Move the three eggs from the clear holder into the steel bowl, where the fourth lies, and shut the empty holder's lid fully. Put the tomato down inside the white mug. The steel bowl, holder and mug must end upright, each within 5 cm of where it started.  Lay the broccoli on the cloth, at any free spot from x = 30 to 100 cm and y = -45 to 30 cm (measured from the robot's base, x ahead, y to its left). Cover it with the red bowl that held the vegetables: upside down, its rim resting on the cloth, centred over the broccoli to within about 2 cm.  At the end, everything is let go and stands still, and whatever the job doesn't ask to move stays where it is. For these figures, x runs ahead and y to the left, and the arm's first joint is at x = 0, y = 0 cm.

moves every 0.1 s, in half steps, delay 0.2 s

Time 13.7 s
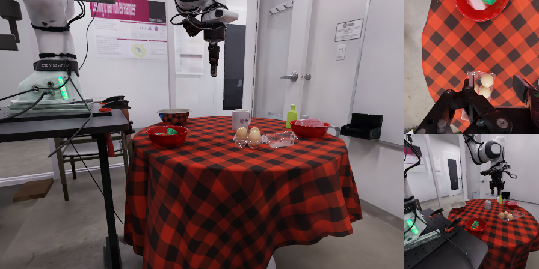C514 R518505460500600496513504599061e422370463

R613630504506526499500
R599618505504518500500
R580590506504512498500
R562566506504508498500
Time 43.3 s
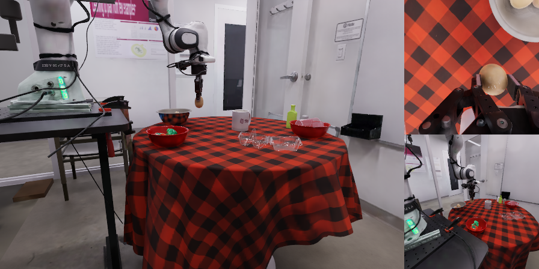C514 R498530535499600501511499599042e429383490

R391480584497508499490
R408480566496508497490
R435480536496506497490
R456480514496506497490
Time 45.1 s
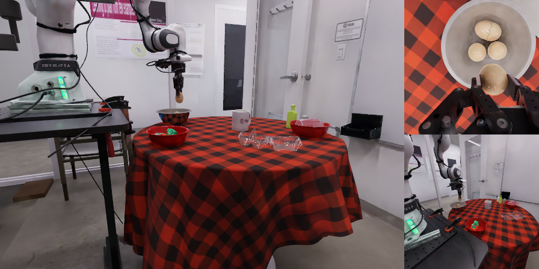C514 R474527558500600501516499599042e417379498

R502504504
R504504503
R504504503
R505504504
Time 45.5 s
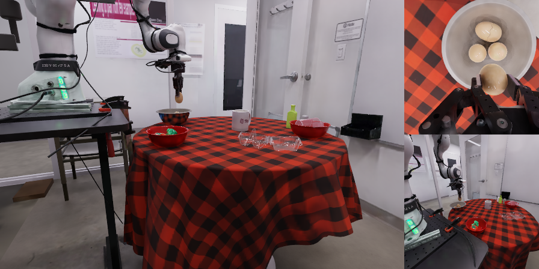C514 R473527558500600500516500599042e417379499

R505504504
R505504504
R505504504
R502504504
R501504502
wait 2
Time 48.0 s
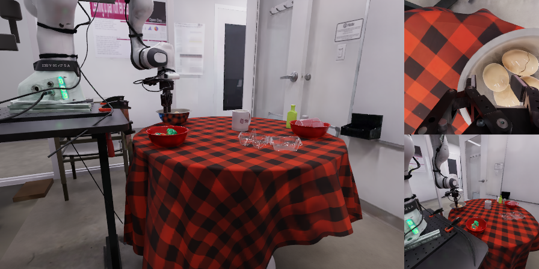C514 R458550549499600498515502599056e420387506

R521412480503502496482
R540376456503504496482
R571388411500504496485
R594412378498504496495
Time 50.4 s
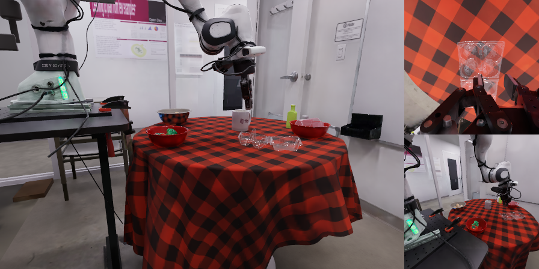C514 R551532457516598493530502595038e448396464

R541532488504496500500
R525520500506496499500
R513510504507496501500
R507502505507496501500
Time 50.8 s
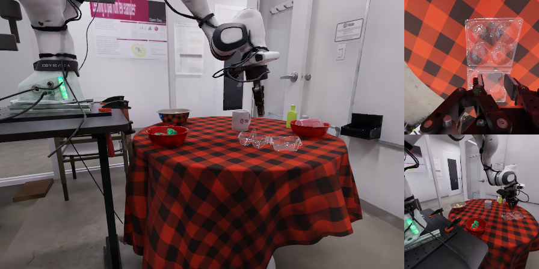C514 R559537450517598492530503595038e453405461

R505500502505496502500
R503500501505498502500
hold
hold
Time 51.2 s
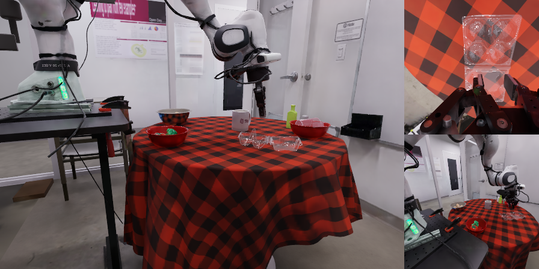C514 R560537451517598493530502596038e453406460

hold
hold
hold
hold
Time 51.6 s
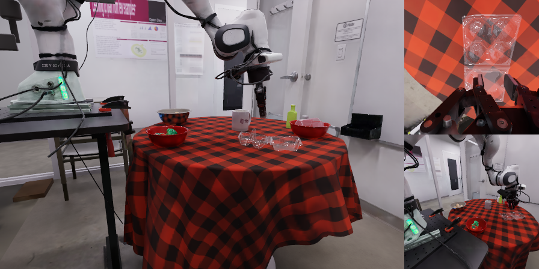C514 R561537450516599495529500596038e454407459

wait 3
R510518497
R520538494
R526570493
R529594491
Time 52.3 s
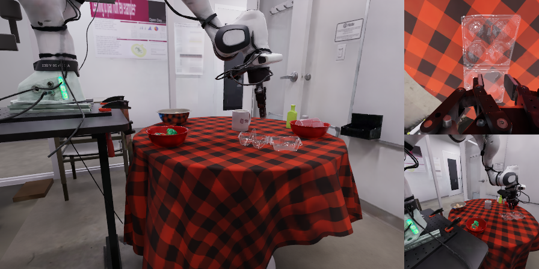C514 R561538451516599495529500596038e454408459

R527598491
R523594492
R524574494
R525556496
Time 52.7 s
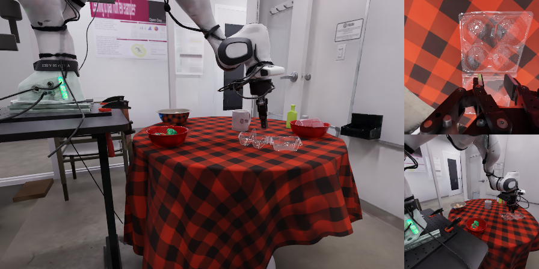C514 R562550450514599495529501596038e457417459

R528540497501500493500
R528532497501500493500
R527530495
R525534496
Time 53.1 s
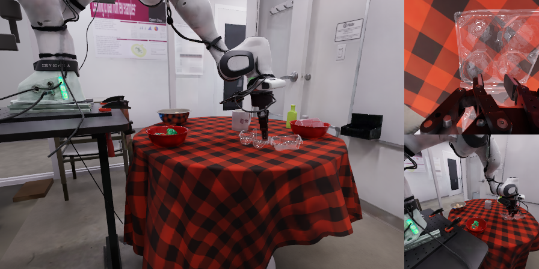C514 R564558449514599495529501596038e459426459

R522534495
R521532496
R516524496
R512514498
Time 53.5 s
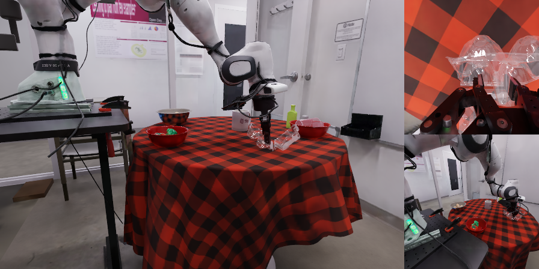C514 R566562449515599495529501596038e460431458

R509510500
R504510500
R502510499
R500510500
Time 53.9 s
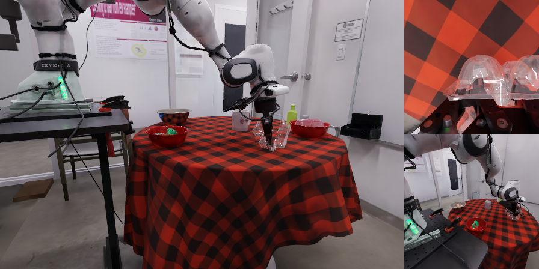C514 R568563448517598495529500596038e460433458

R498508501
R497508499
R497508499
R497508499
R497508499
R497508499
R497508499
R498488501
R498466501
R500438500
R500410500
R497380499499500498500
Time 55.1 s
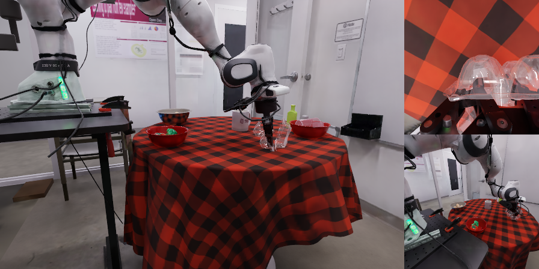C514 R568563448517598495529500596038e460433458

R491362500497500499500
R496340497495500491500
R504328495492498484500
R543366480489498474500
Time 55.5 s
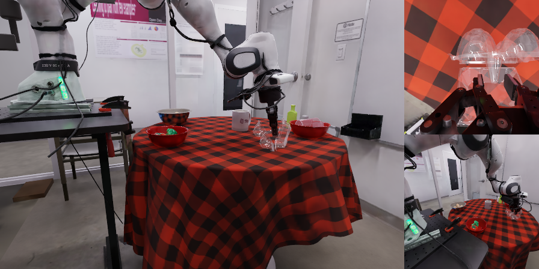C514 R573551448521598495529499596038e459427458

R579412466485500467500
R583484461484500470500
R583542464484500474500
R572576474488500481500
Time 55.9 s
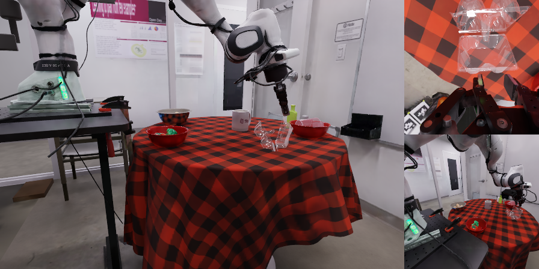C514 R581534446532595493529497596038e458419458

R566588484490500485500
R557566488493502486500
R551540489493502486500
R529508496496502497500
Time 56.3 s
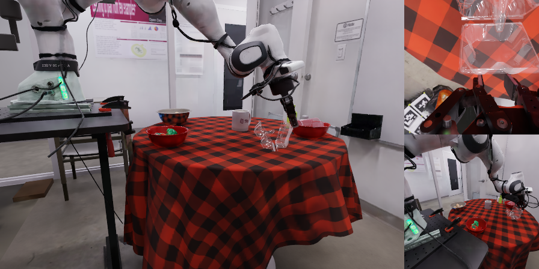C514 R587546443537592490528499596038e460433457

R508486503500502509500
R480468510507502526500
R458458515510502536500
R445444520509502534500
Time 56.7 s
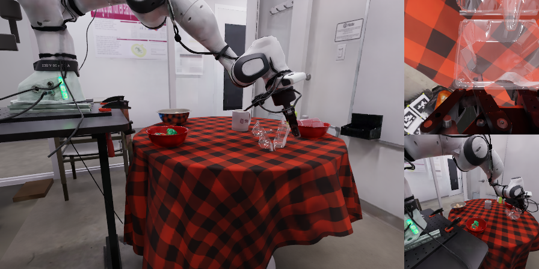C514 R589553442535593490528500596038e460443457

R436434520509500529500
R429430524504500521500
R416432526503498514500
R407432526503498519500
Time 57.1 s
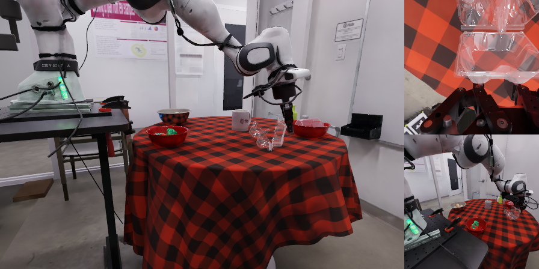C514 R583549445521598494529499596038e460439456

R401428527504500521500
R406414524503500523500
R409402520504500525500
R404408523503500523500
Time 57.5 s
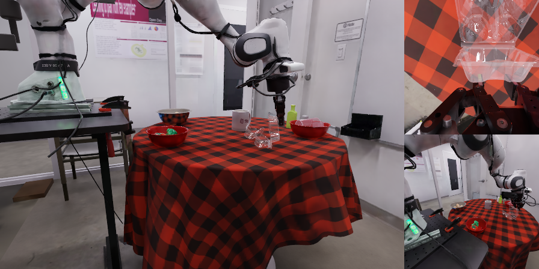C514 R575544448514599497529499596038e459427456

R398418524504500521500
R403438521503500514500
R411454519501500511500
R430464512499500507500
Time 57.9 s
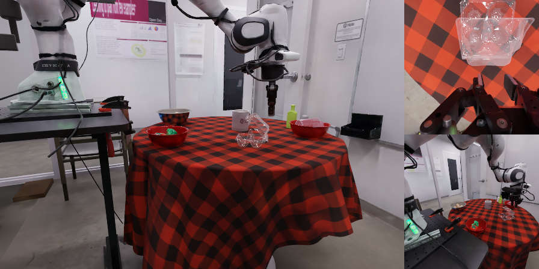C514 R566535451504600500528499596038e457416457

R449470506
R463472503
R473472500
R478472500
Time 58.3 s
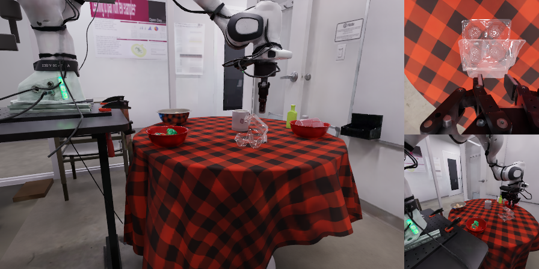C514 R559533452500600500528500596038e455409457

R482472500
R482474500
R481484499
R480496497
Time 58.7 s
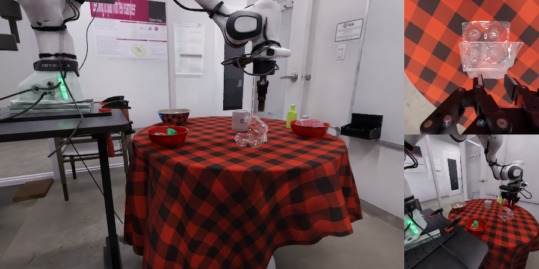C514 R559531453500600500528499596038e454407457

R485506497
R492512497
R499510498
R504506500
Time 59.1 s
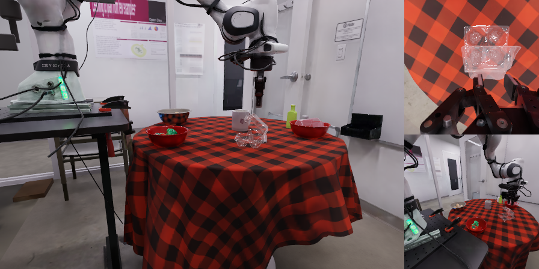C514 R556529453500600500528500596038e452404458

R507502501
R509502500
R509502500
R509502500
R509502500
R507502501
R507504501
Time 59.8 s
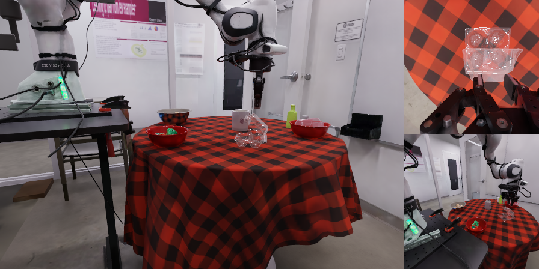C514 R555529452500600500528500596038e452404458

R504506500
R503506501
R500504500
hold
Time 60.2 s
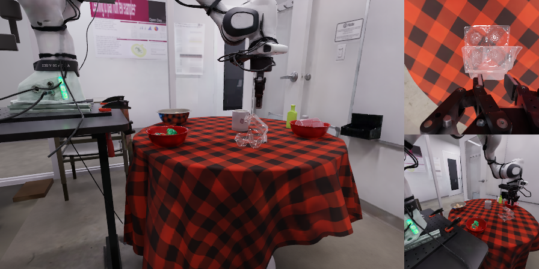C514 R556529453500600500528500596038e452404458

hold
hold
hold
hold
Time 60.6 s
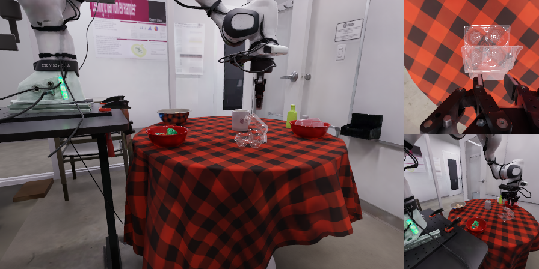C514 R557530453500600500528500596038e453405458

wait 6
R504512500
R507528501500502500500
R505542502
R501554502
R488556506
R479552511
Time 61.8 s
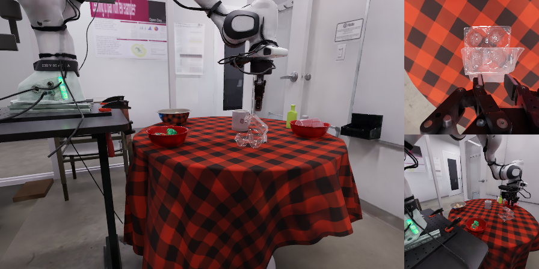C514 R556532453499600500529501596038e453406458

R472550515
R464548517
R464548517
R465548516
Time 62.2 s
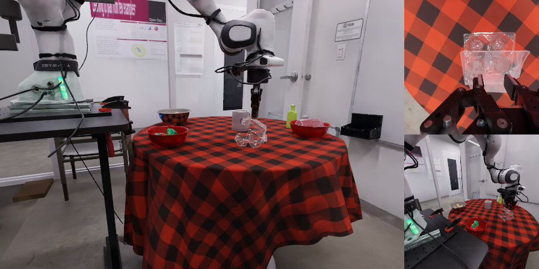C514 R553540453498600499529501596038e454408459

R474544511
R480542510
R489536508
R493534508
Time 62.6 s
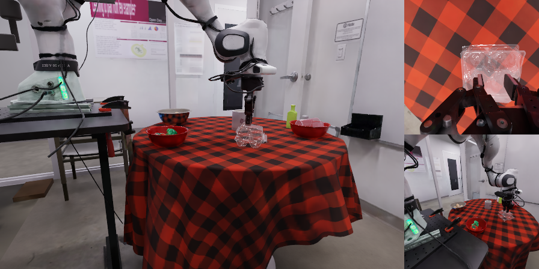C514 R548546455498600499529502596038e455409459

R495524507
R497516508
R499512507
R499512507
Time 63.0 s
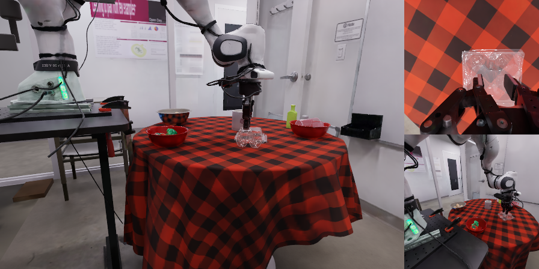C514 R547549455498600499529502596038e455410460

R499512507
R497512506
R494512505
R494510505
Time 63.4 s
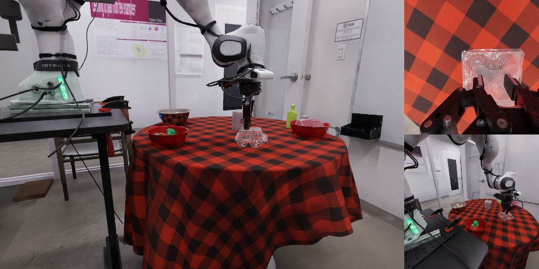C514 R547549455499600499529501596038e455410460

R494510505
R494510505
R494510505
R494510505
R494510505
R489488506
R485464506
R455426508500488504532
R426390509500478509532
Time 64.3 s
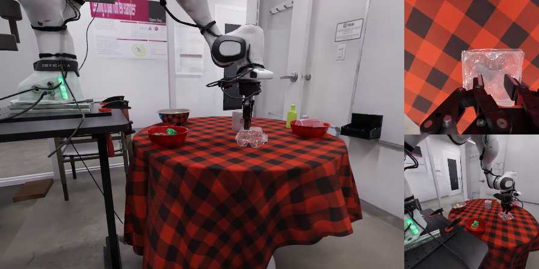C514 R547549455500600499529501596038e455409460

R385392508497458515529
R348408507496442522520
R325436506494432528511
R315458504494428528500
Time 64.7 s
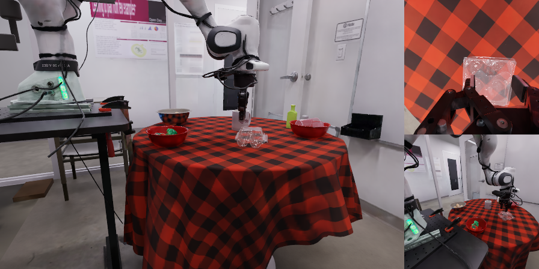C514 R540541457498600499520502598063e451401460

R317470503494426528500
R318472502494424528500
R325470501493424526500
R329466501493424526500
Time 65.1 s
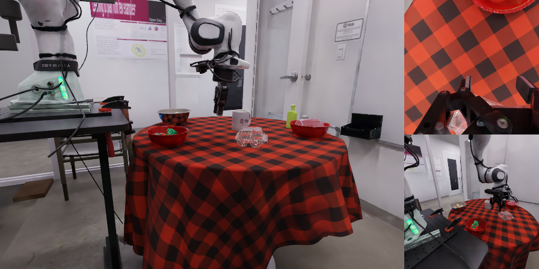C514 R516538459486599494487504599070e443389461

R334470501494426523500
R334474501496430522500
R353486500497444515500
R373496499498456510500
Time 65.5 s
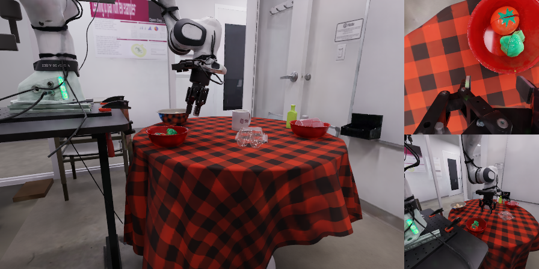C514 R491538461476596484453503588070e437382462

R410500497500472504500
R440500493498480501500
R474492489499488498500
R494484488498490496500
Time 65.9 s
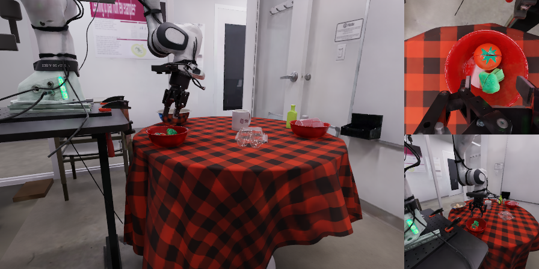C514 R472541462472594479437499578070e433378464

R507480487498494496500
R512478489498494496500
R512478489498494496500
R511478490498494496500
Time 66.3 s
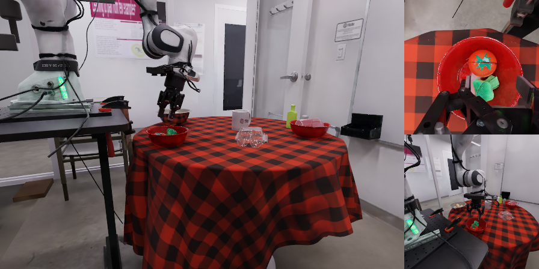C514 R468542462472594479436498577070e432378464

R509480491498494496500
R503486494
R500492496
hold
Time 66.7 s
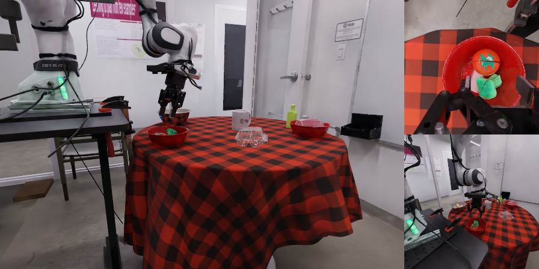C514 R470540461475594478434500575070e431376464

hold
hold
hold
hold
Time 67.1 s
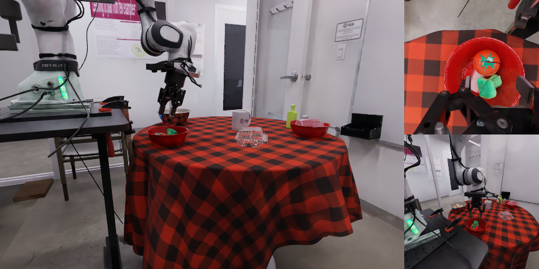C514 R470539461475594477433500575070e430376464

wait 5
R495526494499504503500
R489550488501508502500
R484580482501510502500
R484602479500512500500
R485602481499510498500
R490596485499508498500
R498574492498506496500
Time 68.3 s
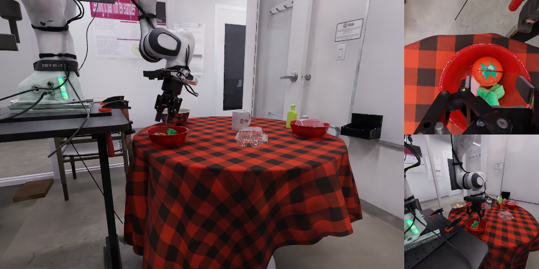C514 R466548458473594478435499576070e435381465

R504554498500504496500
R510534502500504496500
R511520503500504496500
R512512505498504496460
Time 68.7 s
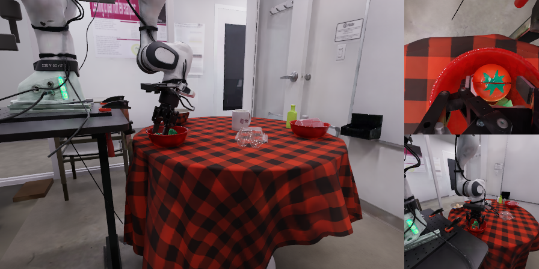C514 R463558455472593479436498577070e442388465

R512508505500504496460
R509508504498504496460
R507508505498504496460
R507508505498504496460
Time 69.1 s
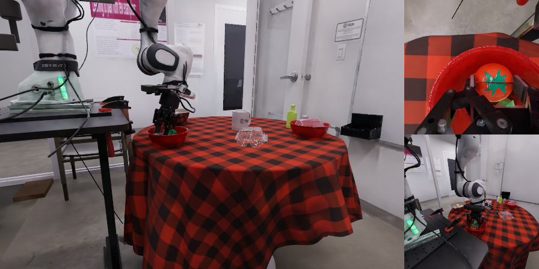C514 R464559455472594479436498577057e443389465

R506508503500504496460
R505496504500502496460
R500484504
R497456504
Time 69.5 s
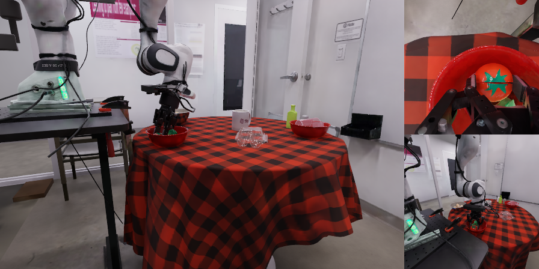C514 R464559455472594478437500578056e443389466

R495428503
R493386504
R490352503
R501320515
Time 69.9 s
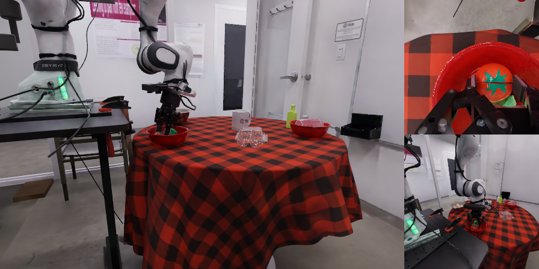C514 R466556456474594478437501578056e441387466

R512304528504498503490
R548340558509492500490
R577384582514486497490
R599436599516484496490
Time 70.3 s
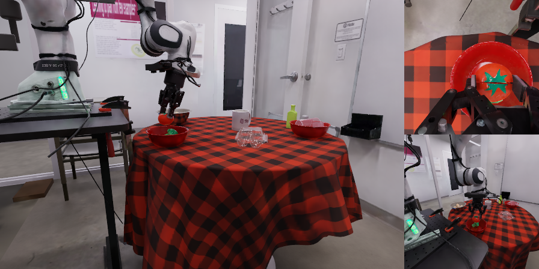C514 R471536458476594477437503578056e429375464

R616474606517482498490
R627496610515482499490
R635508612516480501490
R639512615516480501490
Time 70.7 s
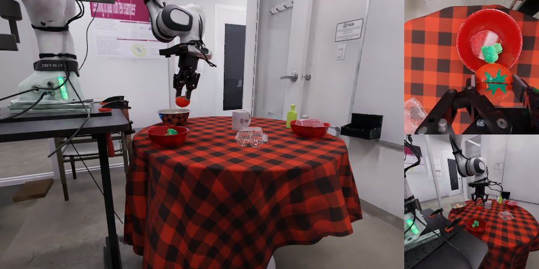C514 R488524473485597481432503573056e424371465

R643512617516480501490
R644512616515480499490
R645510618515480499490
R646510620515480499490
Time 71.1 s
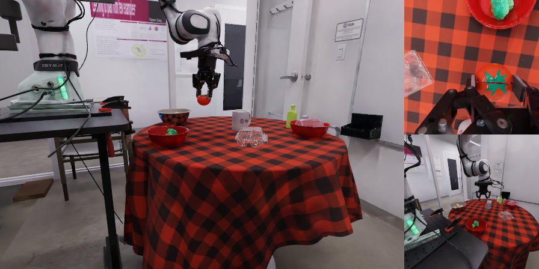C514 R509525489491599487426503567056e433379469

R648510619515480499490
R644510616515480499490
R642510613515480499490
R623510598514482502490
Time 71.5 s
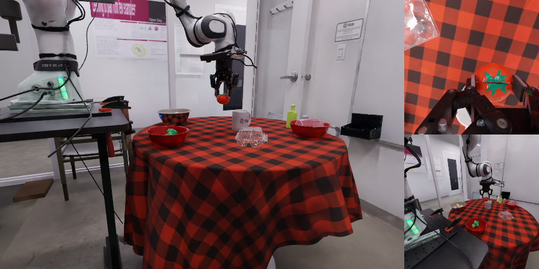C514 R531525506498600492420503560056e443391474

R608510586514484502490
R578508563511488503490
R555506546509490504490
R531502529507494505490
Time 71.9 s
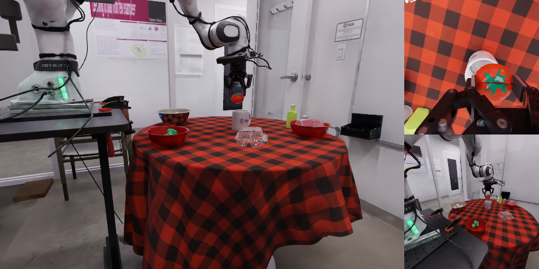C514 R548526519502600496416504554056e450405478

R515496519508494507490
R504494512506496508490
R497492508506496508490
R495490507506496508490
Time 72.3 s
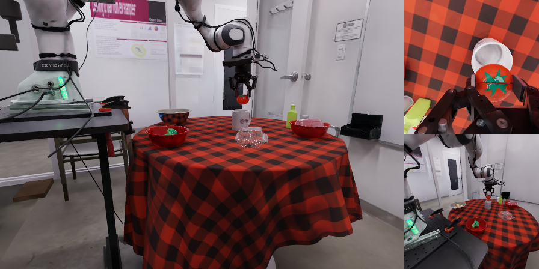C514 R554528523503600497415504553056e452412480

R492492506506496508490
R493492504505496506490
R495496503505498504490
hold
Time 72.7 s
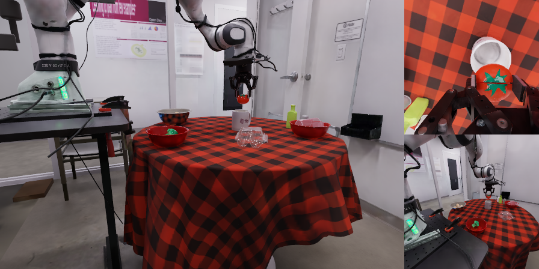C514 R554527524501600499415502552056e453413480

hold
hold
hold
hold
